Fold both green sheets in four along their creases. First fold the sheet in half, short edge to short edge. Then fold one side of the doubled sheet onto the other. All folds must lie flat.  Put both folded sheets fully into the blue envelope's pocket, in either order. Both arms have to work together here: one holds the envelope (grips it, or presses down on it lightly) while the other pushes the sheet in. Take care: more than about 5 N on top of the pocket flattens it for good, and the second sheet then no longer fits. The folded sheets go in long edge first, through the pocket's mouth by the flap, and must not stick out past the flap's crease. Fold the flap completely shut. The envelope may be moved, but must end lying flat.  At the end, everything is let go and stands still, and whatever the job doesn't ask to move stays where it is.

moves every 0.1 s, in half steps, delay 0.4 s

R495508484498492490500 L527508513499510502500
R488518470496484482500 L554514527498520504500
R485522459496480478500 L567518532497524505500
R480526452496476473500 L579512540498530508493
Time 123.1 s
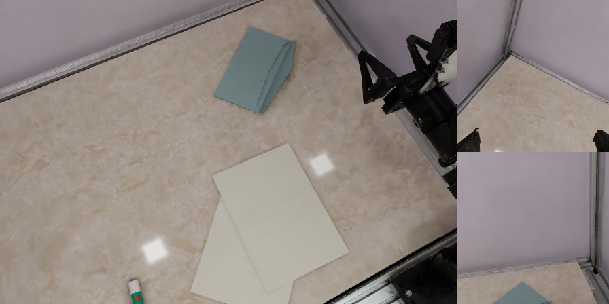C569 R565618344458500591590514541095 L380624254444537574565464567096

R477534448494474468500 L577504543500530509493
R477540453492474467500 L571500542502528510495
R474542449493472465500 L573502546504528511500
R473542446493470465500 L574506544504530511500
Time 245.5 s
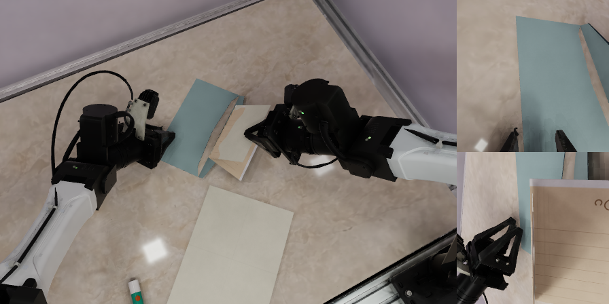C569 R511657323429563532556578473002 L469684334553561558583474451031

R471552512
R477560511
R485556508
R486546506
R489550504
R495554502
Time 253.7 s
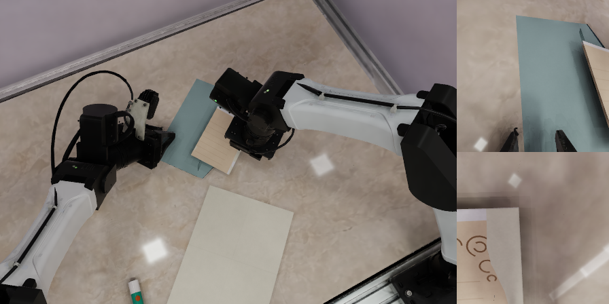C569 R512683325486599506589515457020 L469684334553562558583474452031

R418478535507500526500 L502494501
R425480529507502526493 L499492502
R433472527508502524493 L500492500
R435464528508502524500 L500492500
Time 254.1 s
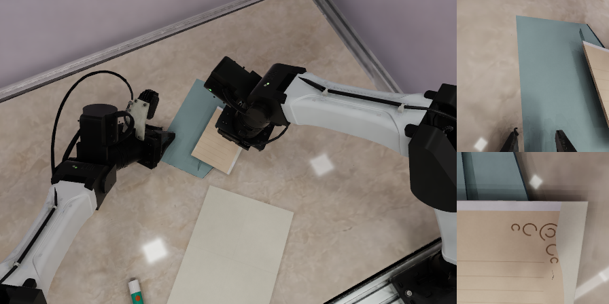C569 R504678330477596512587526459010 L469684334553562558583474452031

R438464525508500524500 L500490500
R446466522507500521500 L499490502
R454468520506500519500 L500490500
R463476515504500518500 L502490501
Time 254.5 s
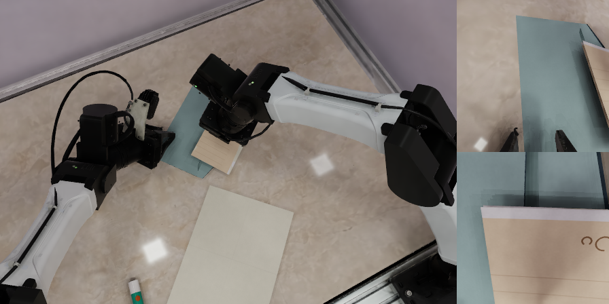C569 R495679333471595514586532460000 L469684334553562558583474452031

R471480512504500515500 L500488500
R478480509502500514500 L500488500
R480486508503500513500 L501488503
R481492506501500512500 L501488503
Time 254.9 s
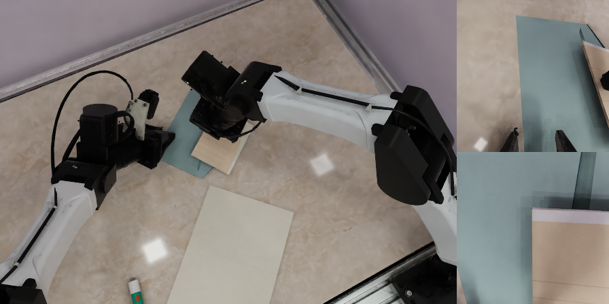C569 R490679336467593516584537460000 L469684334553562558583474452031

R483490507501500512500 L501488503
R485488504501500512500 L501488503
R487484504501500512500 L501488503
R487482504501502512500 L501488503
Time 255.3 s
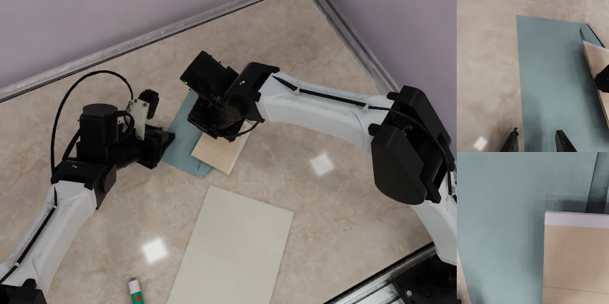C569 R489680336466592517584538461000 L469684333553562558584473452031

R489484504502502510500 L501488503
R490484502500500509500 L501490503
R493486501501500507500 L501490503
R496484500501500507500 L501490503
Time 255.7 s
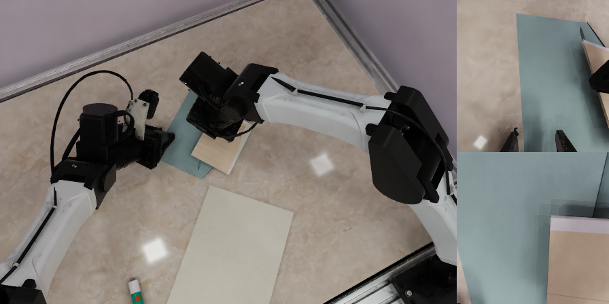C569 R488680337465592517583539461000 L469684333553563557584473452031

R497484501 L501490503
R498482504 L501490503
R497476505 L501490503
R498478504 L501490503
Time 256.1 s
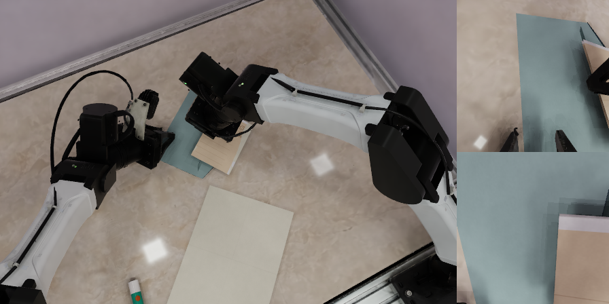C569 R487681337463591517582541461000 L469684333553563557584473452031

R498478504 L501490503
R498484504 L501492503
R501492503 L501492503
L501492503
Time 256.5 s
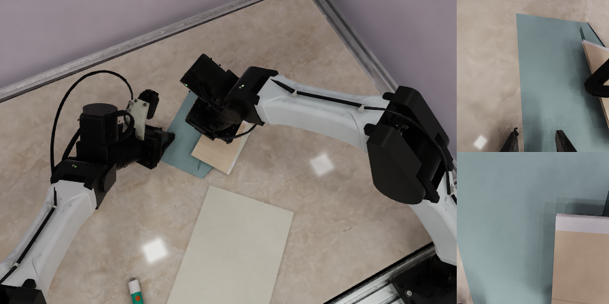C569 R487681336462591517582541460000 L469684333553563557584473452031

R502506501 L501492503
R500506500 L501492503
R501504498 L501494503
R501504498 L501496503
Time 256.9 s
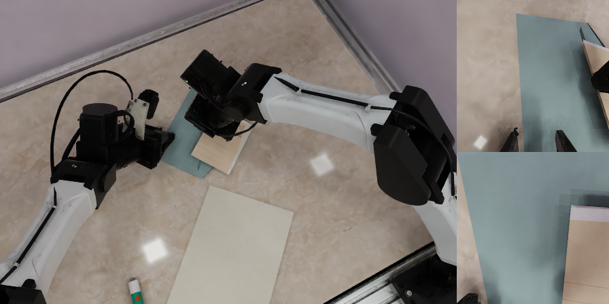C569 R487678337461590518581543461000 L469684333553563557584473452031

R500504500
R502504501
R500504500
R501504498
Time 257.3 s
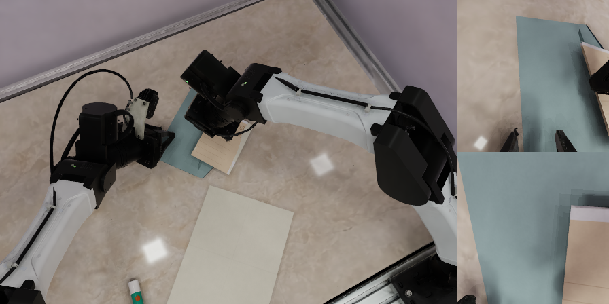C569 R487678337461590518581543461000 L469683333553562558584474452031

R501504498
R500504500
R502506501
R500508500
R500512500
R501512498
R500516500
R500518500
R500520500
R503522499
R503526499
R503526499
R501524498
R500526500
R501528498
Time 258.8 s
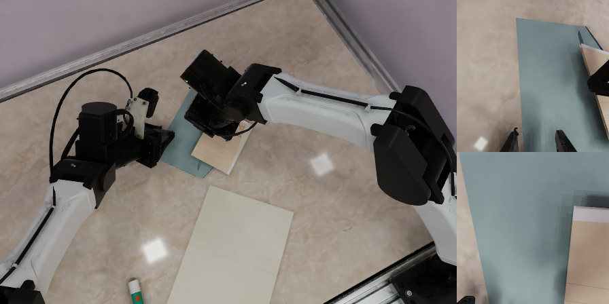C569 R487678337460590518581544461000 L469682334553562558584474452031

R501528498
R501528498
R503528499
R503528499
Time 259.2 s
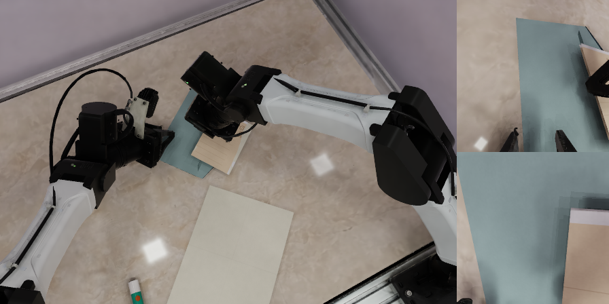C569 R487679337460590518581544461000 L469682334553562558584474452031

R504528497
R504528497
R504526497
R504524497
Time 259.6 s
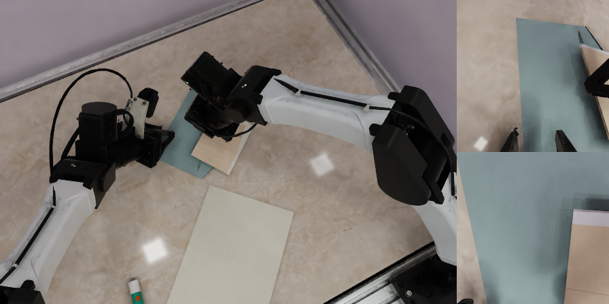C569 R486679337460590519581544461000 L469682334553562558584474452031

R503516499
R501508498
R503506499
R503506499
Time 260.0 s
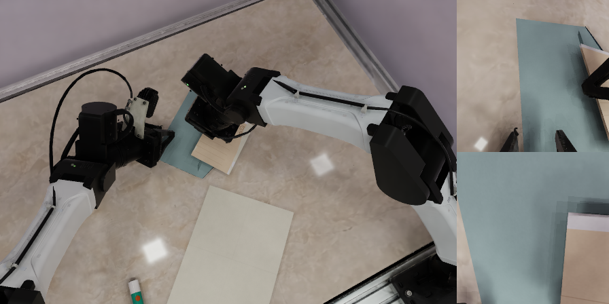C569 R487681337460590518581544461000 L469682334553562558584474452031

R503506499
R504506497
R500500500
R500500500500500500500
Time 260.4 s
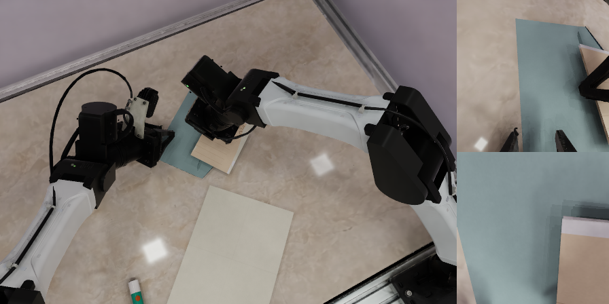C569 R486682337460590518581544461000 L469682334553562558584474452031

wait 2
R506496496
R514490494499500497500
R518492491
R524492488
R529490483
R534490481496500494500
R538490479495500493500
R539490480496500491500
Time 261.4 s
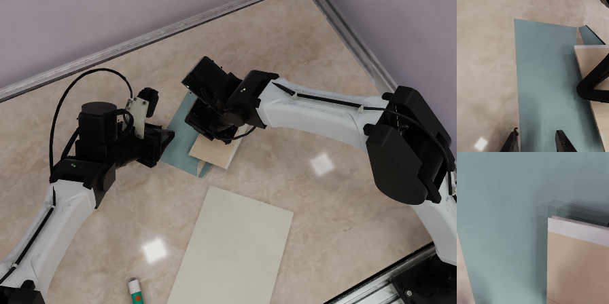C569 R486682337459589519581545461000 L469682334553562558584474452031

R538490479496498491500
R539490480496498491500
R539490480496498491500
R539490480496498491500
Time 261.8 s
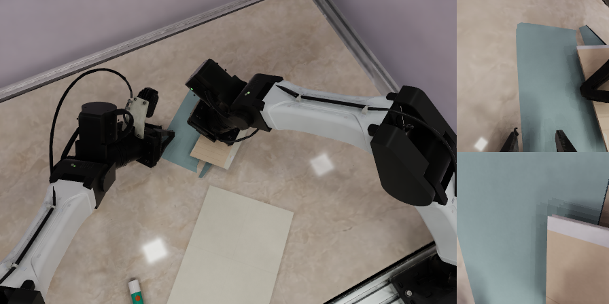C569 R487682336458589519580546462000 L469682334553562558584474452031

R536484482496498491500
R531476487496498494500
R529470488496500494500
R522460491
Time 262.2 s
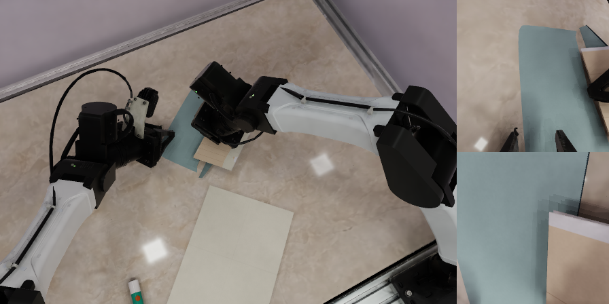C569 R489682335458589519580546462000 L469682334553562558584474452031

R545458482496500489514
R564454474495500484512
R588454464491498478523
R599460460490498475512
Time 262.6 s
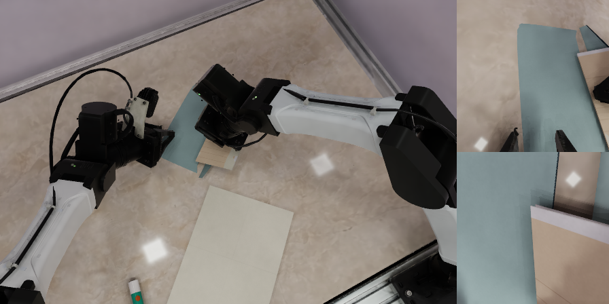C569 R492683333460590518581543461000 L469682334553562558584474452031

R574458477496498482508
R566456484498500486513
R556454490499500488512
R554456491501500489508
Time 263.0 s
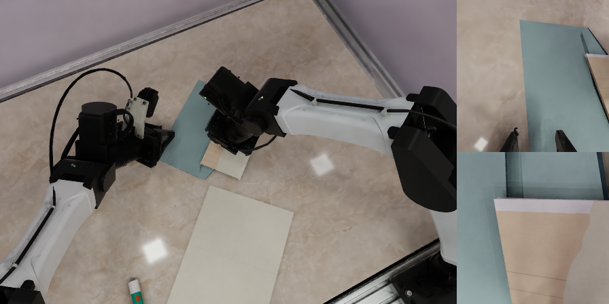C569 R499683329467594513584535459019 L469682334553562558584474452031

R550452494503498490500
R538452499505498494500
R530460504504498496500
R522468509504500496500
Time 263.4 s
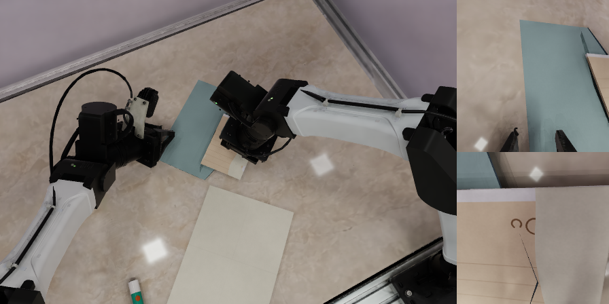C569 R507683324476597508587525458035 L469682334553562558584474452031

R520474510
R517478511504500496500
R517484511504500496500
R518488509504500496500
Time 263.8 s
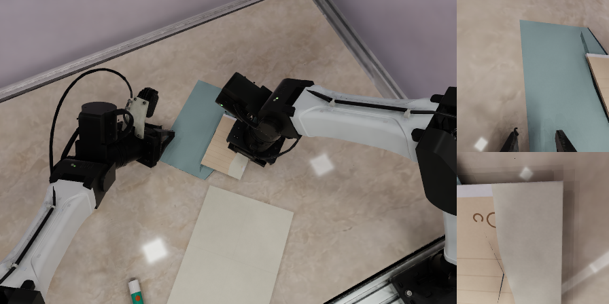C569 R511682322479598506588521458035 L469682334553562558584474452031

R515488510504500496500
R515488510504500496500
R514486512
R512484511
R512486511
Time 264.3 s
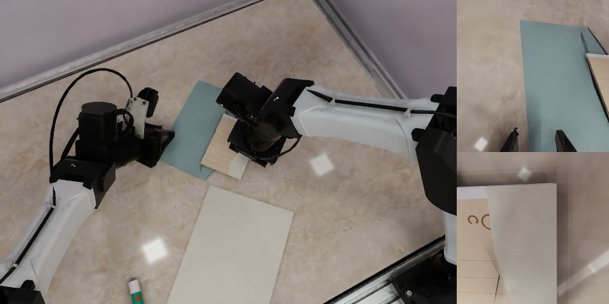C569 R512683322480598506588520458035 L469682334553562558584474452031

R513486509
R510486507
R504484504
R500484500
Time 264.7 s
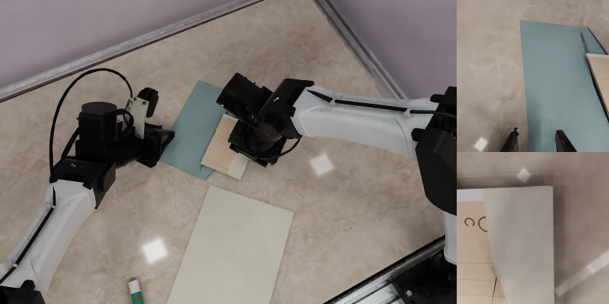C569 R512683322481598506588520458035 L469682334553562558584474452031

R496484500
R495484502
R495486502
R495490502
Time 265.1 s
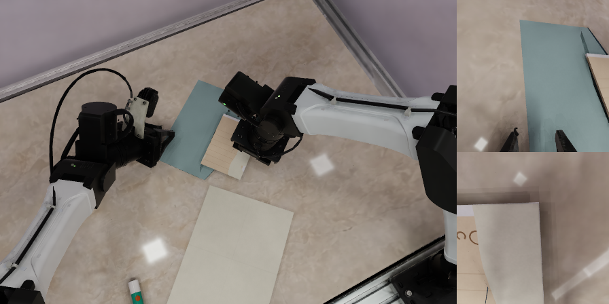C569 R514683323484598507589518458035 L469682334553562558584474452031

R496496500
hold
R496502500
R496502500
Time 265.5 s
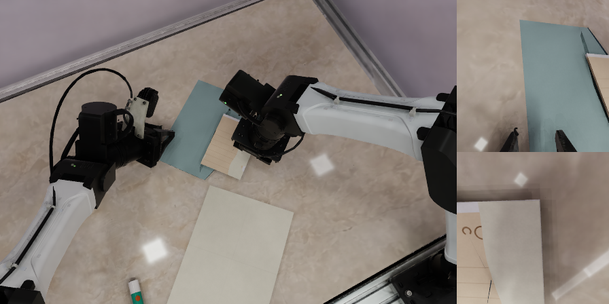C569 R514681323483598508589519458035 L469682334553562558584474452031

R496502498
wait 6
L500500496
L502502492497500501500
L501502489
L502504487496500503500
L499508488
L499510488
L496514489
L497516487
L497520487
L497522487
L496522489
L496524489
L496528489
L496532489495498502500
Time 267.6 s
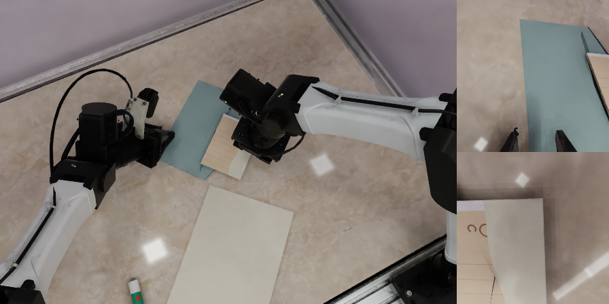C569 R514681324482598508589519458035 L469683334553562558584474452031

L497530487495498502500
L497530487495498502500
L497532487492498503500
L496530487492498503500
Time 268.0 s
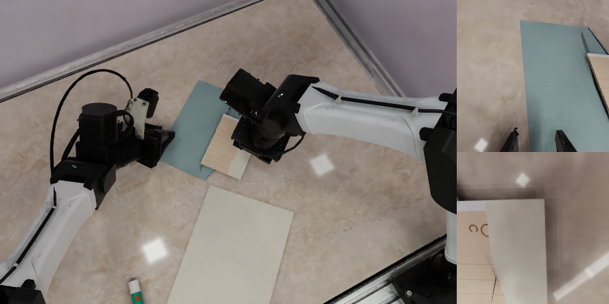C569 R514681324482598508589520458035 L469683334553561559584474451031

L496530487492498503500
L496530487492498503500
L496524489495498502500
L500500500500500500500
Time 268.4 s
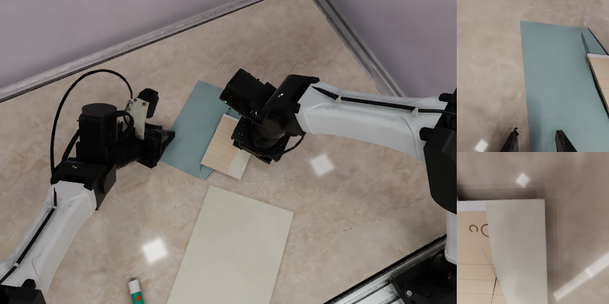C569 R514681324482598508589520458035 L469683334553561559583474451031

hold
hold
hold
R499506502497500496507
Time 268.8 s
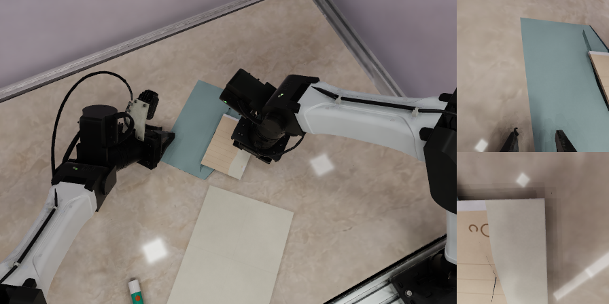C569 R514681324482598508589520458035 L469684334553561559584474451031

R496510503496500494507
R495514502496500491511
R499518497493500487507
R505518494492500485511
R507516495493502483507
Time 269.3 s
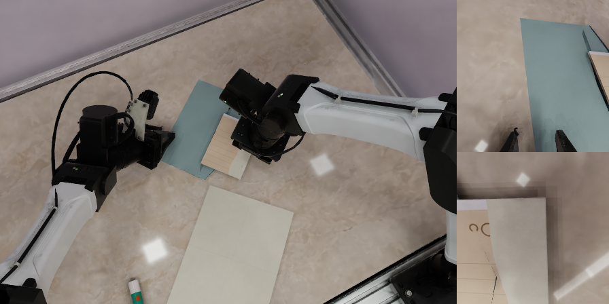C569 R513681324482598508589520458040 L469684334553561559584475451031

R508512493496502487496
R508508493496502489494
R508506493499500493489
R503504495500500496493
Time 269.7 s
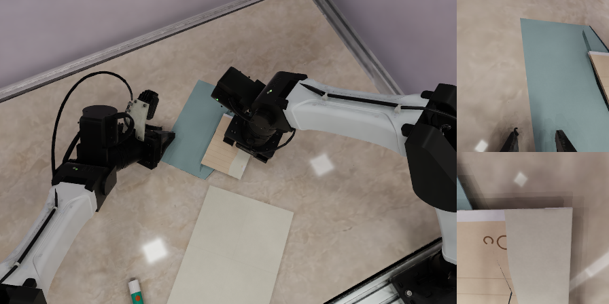C569 R511683326484599507589517458052 L469684334553561559584475451031

R499506497502500496488
R496506498501500498492
R494506499502500501488
R492504503504500502492
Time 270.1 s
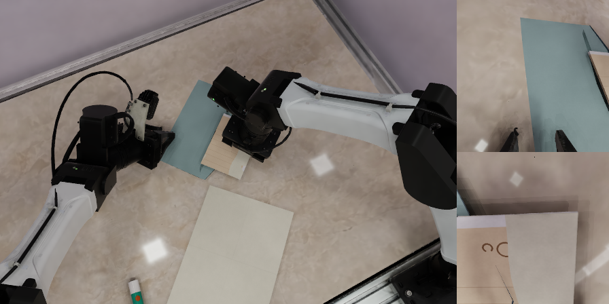C569 R510684326486599505589515457044 L469684334553561559584474451031

R489502504504500504488
R487504504504500504492
R481504506505500507490
R478504509505500507494
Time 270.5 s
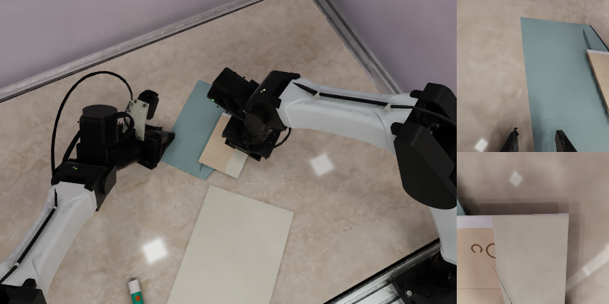C569 R510685326486599505589515457030 L469684334553561559584474452031

R476506508505500507492
R475506510504498506495
R470506510
R466506510
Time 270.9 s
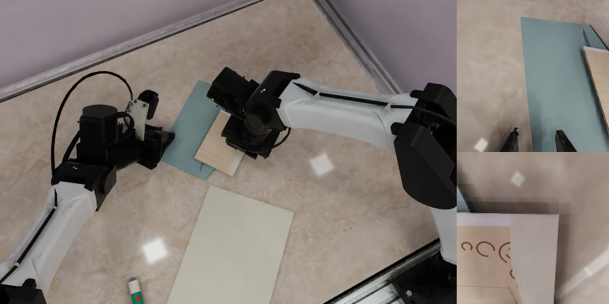C569 R510685326485599506589516457018 L469684334553561559584474452031

R466506510
R470506505
R475506501
R480506499498500495500
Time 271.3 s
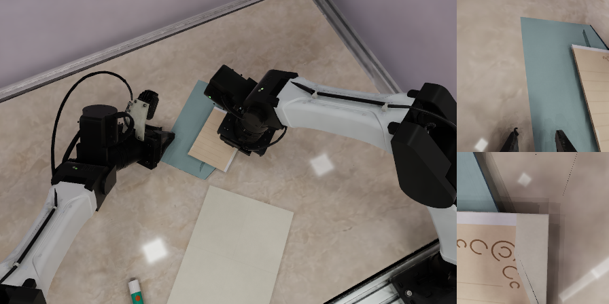C569 R506684328482598508588520457012 L469684334553561559584474452031

R483506498496500494500
R488508496496500494500
R491508496497500492500
R494506495497500492500
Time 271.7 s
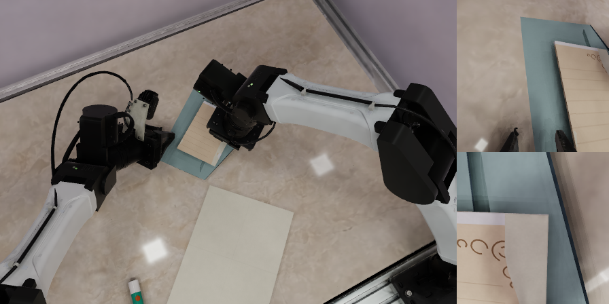C569 R501684331479597509588523457012 L469684334553561559584474452031

R491506496497500492500
R488506496496498494500
R486508497
R491510496496498494500
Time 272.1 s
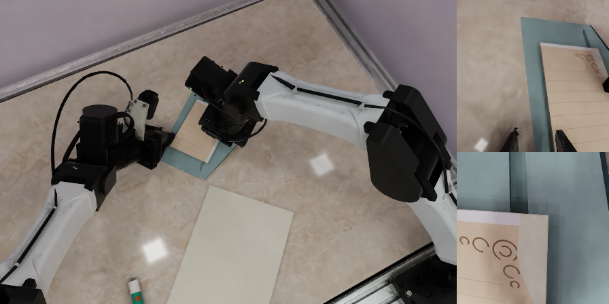C569 R497684333479597509587523457012 L469684334553561559584474452031

R493506496
R487506498
R482506500
R481504502
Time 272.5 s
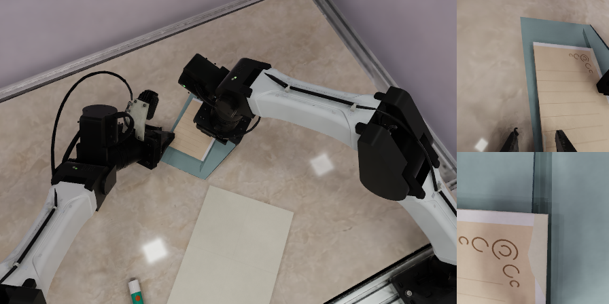C569 R495684334481598508588521457012 L469684334553561559584474452031

R484504501
R486504497
R490502497
R491502496
